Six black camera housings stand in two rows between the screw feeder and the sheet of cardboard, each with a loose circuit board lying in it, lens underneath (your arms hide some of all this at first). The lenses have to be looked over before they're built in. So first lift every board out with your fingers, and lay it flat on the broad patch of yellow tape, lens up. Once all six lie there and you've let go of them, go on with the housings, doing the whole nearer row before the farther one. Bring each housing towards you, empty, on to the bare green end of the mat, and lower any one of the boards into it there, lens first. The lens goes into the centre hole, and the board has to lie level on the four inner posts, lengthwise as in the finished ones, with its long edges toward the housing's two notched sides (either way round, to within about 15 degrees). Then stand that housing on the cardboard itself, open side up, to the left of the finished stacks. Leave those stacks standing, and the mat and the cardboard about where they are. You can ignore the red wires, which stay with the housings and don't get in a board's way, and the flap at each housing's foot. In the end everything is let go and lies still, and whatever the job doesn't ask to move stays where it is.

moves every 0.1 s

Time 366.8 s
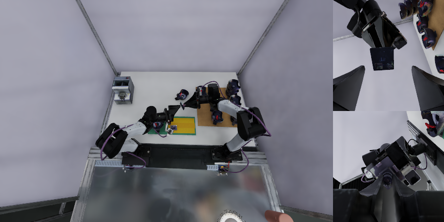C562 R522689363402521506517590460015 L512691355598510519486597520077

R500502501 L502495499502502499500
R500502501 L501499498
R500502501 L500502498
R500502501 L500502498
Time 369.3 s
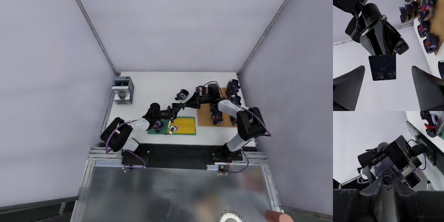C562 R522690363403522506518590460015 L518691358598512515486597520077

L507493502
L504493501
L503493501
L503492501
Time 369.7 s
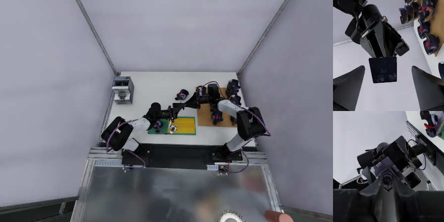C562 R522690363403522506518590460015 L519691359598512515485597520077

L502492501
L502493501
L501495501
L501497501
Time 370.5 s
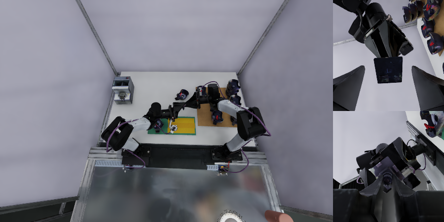C562 R522690363403522506518590460015 L520689359598510515487597521077

L500501500500501501460
L500501500500501501460
L500501499500501501462
L499499499501501500487
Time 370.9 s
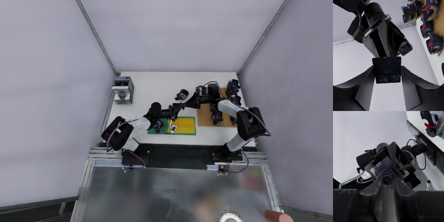C562 R522690363403522506518590460015 L520690359598510515487597520041

L499499499501501500488
L499499499501501500488
hold
L500499498
R500500500500501500518 L500499498
R500500500500501500518 L500500498
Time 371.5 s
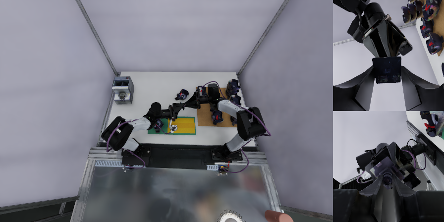C562 R522690363403522506518590460023 L520690359598510515487597521041

R500500500500501500517 L500500498
hold
hold
R500499498 L499500502
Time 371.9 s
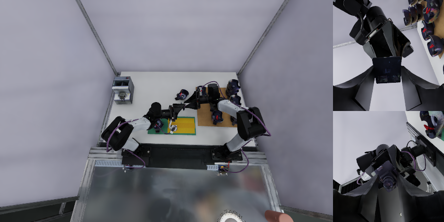C562 R522690364403522507518590460032 L520690358599510513488597521041

R500499498 L499500502
R507501500499499500500 L492502499497497500490
R515503503498499499500 L484504497494496500490
R517507502502499494500 L479508497483491500490
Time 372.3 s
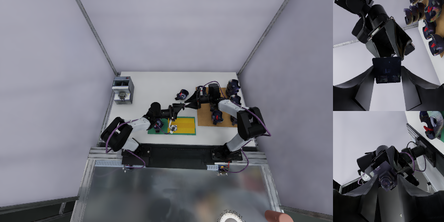C562 R524691365403523509518590459032 L519688358599509514488597522041

R516509500506497488500 L476516497471487499490
R506510493516495480511 L476526496460484499490
R499513489524494473511 L476533497453482499490
R496517484529493468516 L475537497449480499490
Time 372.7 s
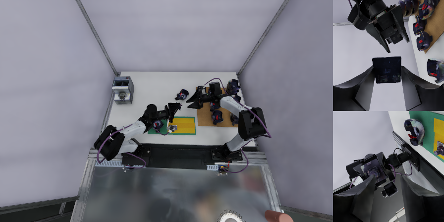C562 R527694365408537511533590471043 L512687357597509524492600494041

R494515480532492466509 L476537496447479498490
R494511481535492465514 L476538495447478497490
R496510485536493465509 L475541495447478497490
R498510488535494464514 L475541495448476496490
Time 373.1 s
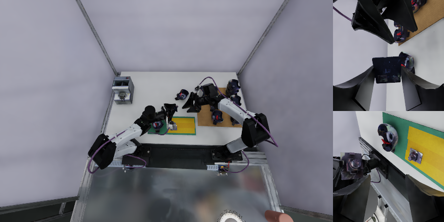C562 R523699358421559518560580501059 L506691356592516536503589454041

R499509491535495464508 L475539495449475494490
R500508493535496464513 L476535495450474493490
R501506494536497464508 L476531495452473492490
R501504495535497466513 L477527495454472491490
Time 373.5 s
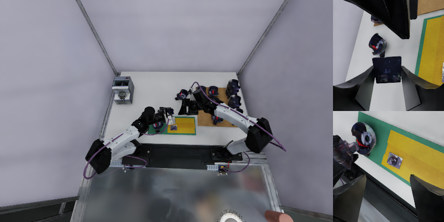C562 R519703352440573533580553529074 L500699355584528547522562424041

R502503495534497467508 L477521496456470490490
R504502497530498471510 L478517496459469488490
R505501498526498475505 L478516496460468488490
R507500501520499480506 L478517496461466488490
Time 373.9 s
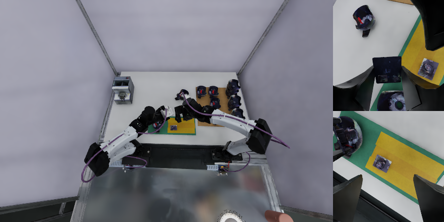C562 R516705348454574549586524545084 L494703353574539556548529417041

R508500502516500484500 L478516496462465488490
R508501502511500488500 L477515496464463488490
R506502501508500490500 L476515496465463489490
R506502501505500492500 L475515496467461489490
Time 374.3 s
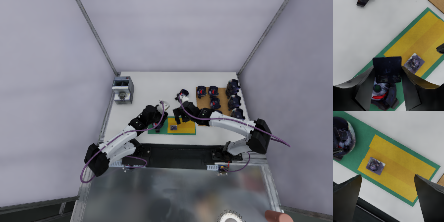C562 R516704348460572556587512547087 L489707352560551561572497431041

R505502500503500494500 L475514497468460490490
R505503500502500494500 L474515497470458491490
R505503500502500495500 L473517498471456492490
R504503499502499495500 L473518497472455493490
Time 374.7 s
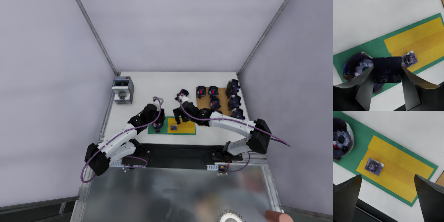C562 R516704348461572557588511547087 L484709350543564563590475464041

R504503499502499495500 L472518497474454494490
R504503499501499495500 L472517497476453495490
R503503499500500496500 L471516497477453496490
R503502500 L473516497479456498490
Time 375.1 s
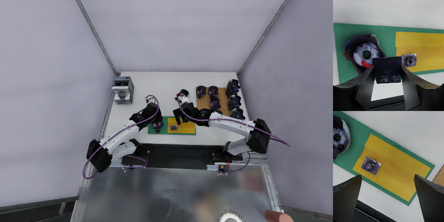C562 R518705348463573558588507547087 L478713349523577560594466507041

L475517498481460499490
R499498501 L480522498483469503490
R498496501 L484527499484476507490
R497496501 L488531500484484511490
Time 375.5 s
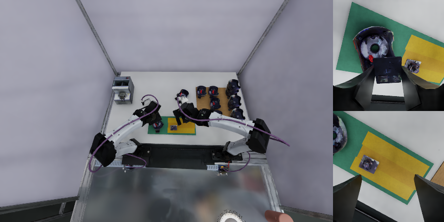C562 R518706348465574557588506547087 L475718349508587549588471537041

R497496501 L491532501485490513490
R497496501 L491528501488493512490
R497496501 L491523501491495511490
R498498501 L491515500494496508490
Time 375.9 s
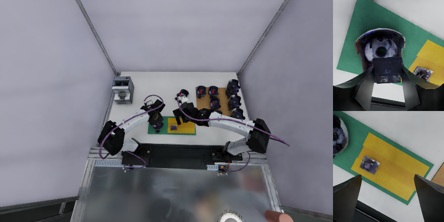C562 R518705348464573558588506547087 L475727349498593537589485543041

L491510501497496507490
L491506500498496506490
L491504500499496505490
L491503500499497505490
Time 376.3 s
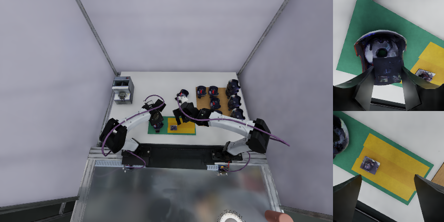C562 R518705348464573558588506547087 L475728349497594535589486544041

L491503500500497505490
L491503500500497505490
L491503499500497505490
L492503499499497504490
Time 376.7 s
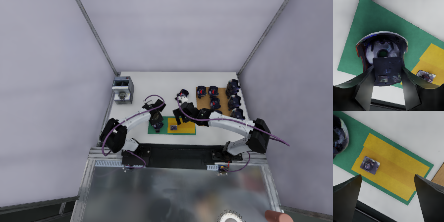C562 R518705348464573558588506547087 L474728349495593535588488545041

L493502499499498504490
L496502499
L498500500
hold
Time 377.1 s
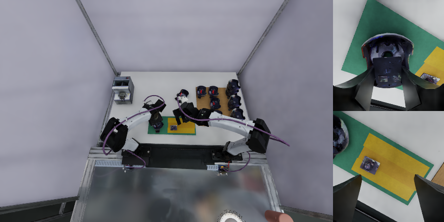C562 R518705348464573558588506547087 L473729349491593534588491547041

hold
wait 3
L501504501
L501507502499502499490
L500509502
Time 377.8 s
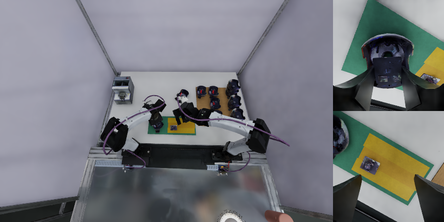C562 R518705348464573558588506547087 L473729349491594534588492547041

L500509502498502499490
L501507500
L501507498498503499490
L502505497499503499490
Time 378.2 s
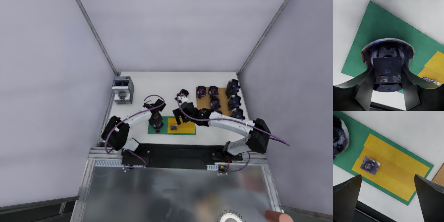C562 R517705348464573558588506547087 L472730350490594534587492548041

L502504497499503499490
L502504497499503499490
L502505497499503499490
L502507497498503500490
L501509497497502501490
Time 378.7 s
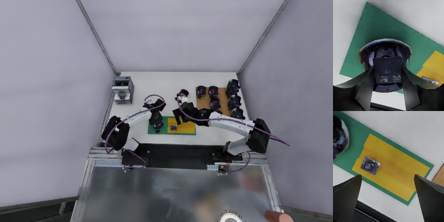C562 R517705348464573558588506547087 L473730351491593534588491547041

L500511496495501502490
L499511496495501502490
L500508497496501501490
L500505499
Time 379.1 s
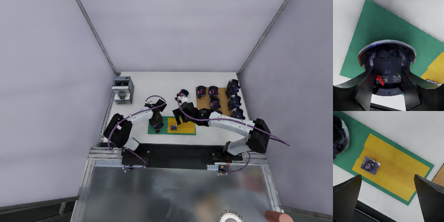C562 R517705348464573558588506547087 L473733350490595530589495546041

L500503500
hold
hold
hold
L500501500499499500514
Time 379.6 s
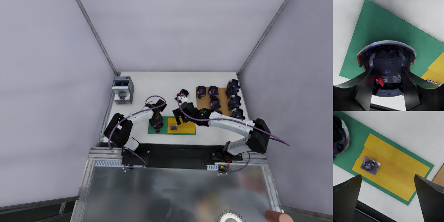C562 R517705348464573558588506547087 L473733350490595530589495546041

L500501499499500501510
L500501500499500501509
hold
hold
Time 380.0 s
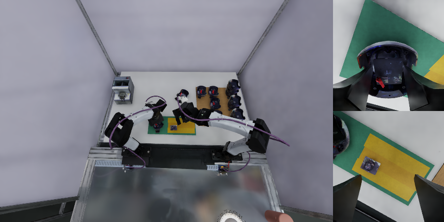C562 R517705348464573558588506547087 L473734350489595529589496546051

hold
L500498501
hold
L500492500503500498500
L500485500506500496500
L499474498510500493500
L497465496513500491500
L495457495510501493500
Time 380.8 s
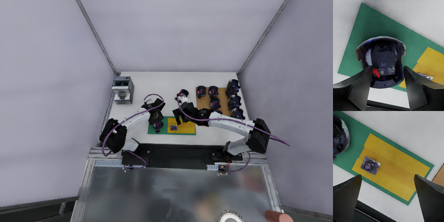C562 R517705348464573558588506547087 L474725351497592540588483545051

L493457494505503497500
L491467506504511501500
L491472522506518502500
L487481532509525502509
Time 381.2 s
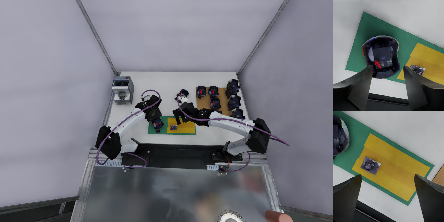C562 R517705348464573558588506547087 L471716354500590544591481538051

L487485537512531503509
L490485543515535502512
L493484548516539502506
R492502500 L493484552517541503510
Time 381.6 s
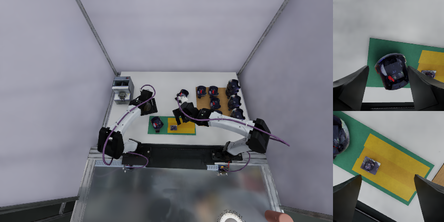C562 R517705348464573558588506547087 L464713364510587549598482512064

R484504501501500501500 L493484554518542503507
R465510502 L493483555519544503511
R448510504 L492481556520545503507
R431509506503501503500 L492480556521544502510
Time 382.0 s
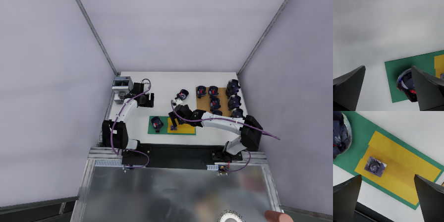C562 R509713347465576554587505549087 L457712379524582552596486477076

R422507509504502504500 L492481555521543502506
R421505510505503505500 L495483547519539502508
R425505510505503504500 L497484541517534502505
R437503509505504504500 L501486530514527501505
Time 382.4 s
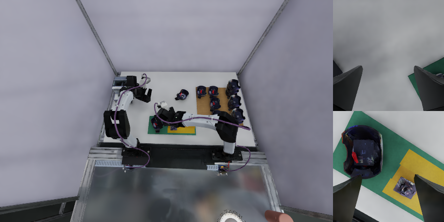C562 R486720348464576554586505550087 L452709392537577552585494448085

R447500508504504503500 L502488522511521500500
R464496507504503503500 L504490513508515499500
R474493506503503502500 L504493509506511498500
R486493504503503501500 L505494505504508498500
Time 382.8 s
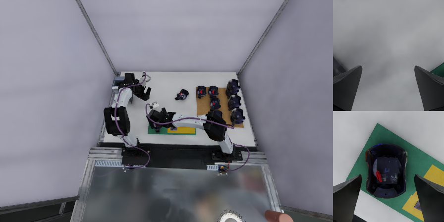C562 R473723349462574555587507550087 L451708397542574552578499438086

R489491504503503500500 L506495503503506497500
R494492502503502500500 L506494503502504497500
R497492501503502499500 L506495502502504497500
R499492501503502499500 L506495502502503497500
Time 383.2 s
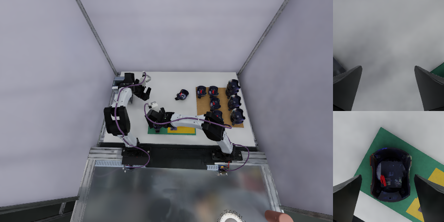C562 R472723349462574556587508549087 L451708397543574551577499436086

R499491501503502499500 L506495502502503497500
R499492501 L505496502502503497500
R499492501 L504496502502502498500
R499493501 L502497502
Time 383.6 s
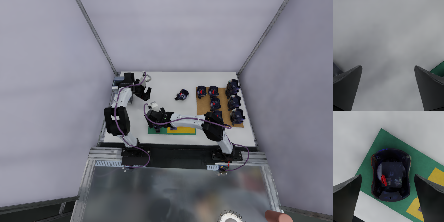C562 R471722349463573557587507548087 L452707397546573551575498434086

R500495501 L500498502
R501498501 L500498502
L499498502
L499499502
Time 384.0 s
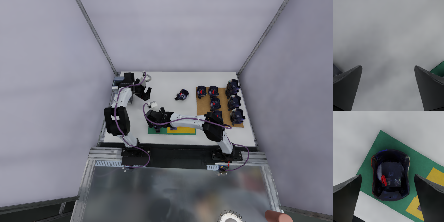C562 R471721349464573558588505548087 L452707397547572551575498434086

L499499502
hold
hold
hold
